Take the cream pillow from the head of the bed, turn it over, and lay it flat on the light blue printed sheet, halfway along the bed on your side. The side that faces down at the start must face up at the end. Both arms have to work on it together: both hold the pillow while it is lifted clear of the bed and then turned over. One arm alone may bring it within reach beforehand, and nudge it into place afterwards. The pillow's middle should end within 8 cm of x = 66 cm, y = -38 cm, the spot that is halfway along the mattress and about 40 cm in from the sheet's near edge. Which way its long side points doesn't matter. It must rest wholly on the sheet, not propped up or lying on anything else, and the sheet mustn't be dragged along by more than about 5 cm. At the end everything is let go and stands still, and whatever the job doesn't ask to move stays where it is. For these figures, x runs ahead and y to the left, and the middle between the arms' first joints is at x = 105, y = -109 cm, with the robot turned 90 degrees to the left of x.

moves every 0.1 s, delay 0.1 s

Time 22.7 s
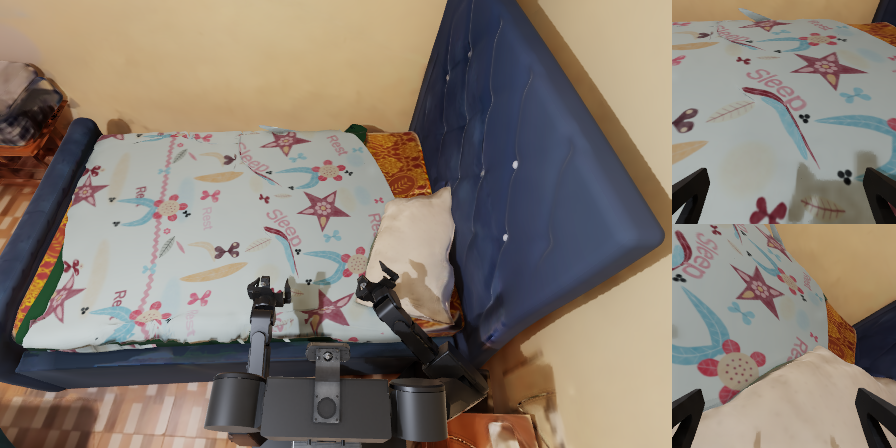C556 R531789397474534591564436542099e606786307 L445800395505534594600499495100e429813279

R524519481500490471500e540439516
R536521479499492471500e537438509
R547521478497495472500e533439502
R555520476496498473500e529441495
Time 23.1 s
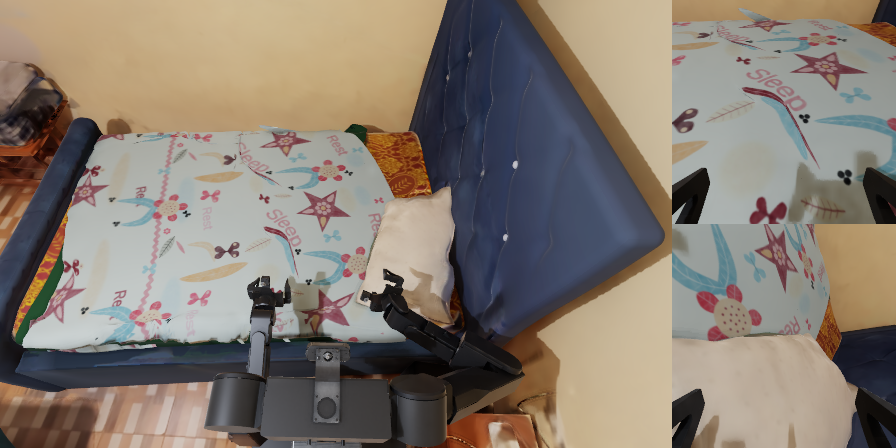C556 R542797390479545587529418549099e621763313 L445800395505534594600499495100e429813279

R560517473496499475500e525444490
R563515470495501478500e522448484
R564512469495503480500e518453480
R560509468494504482500e515459478
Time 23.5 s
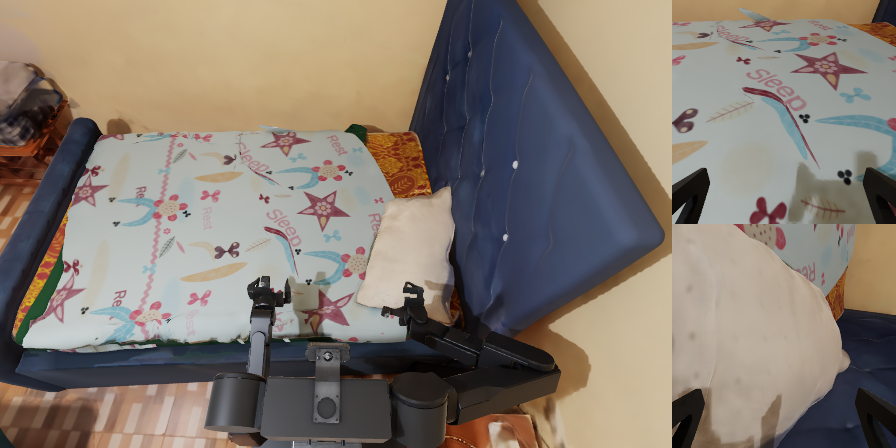C556 R567803380496555584502416555099e630742309 L445800395505534594600499495100e429813279

R555506467494504485500e512464477
R548503468495504488500e509469477
R541502470496505490500e507475479
R531501475497504493500e505482482
